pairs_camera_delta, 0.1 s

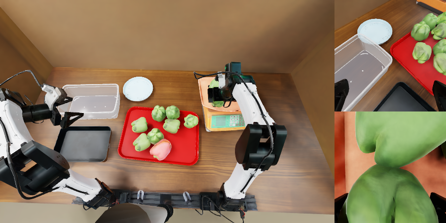R 258 -68 826, -2 14 99, 100 -4 3, 87. L -375 -18 664, 61 -18 77, 67 64 -38, 96. Camera 845, 0 -48 -88

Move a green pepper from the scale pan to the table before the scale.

R: position x=-1 y=+4 z=+9 rotation rx=-1.4 ry=+0.2 rz=-0.3 grip=-12 | L: position x=+0 y=+0 z=+0
